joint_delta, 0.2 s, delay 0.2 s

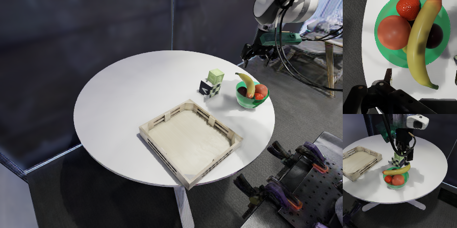R joints -13 23 -12 -114 8 137 6, 553 -261 178, 0 1 -100, 59 81 0, 88. Camera 216 478 597, 55 -44 -71, -61 -79 1

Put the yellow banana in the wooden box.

R492522509503503518479468
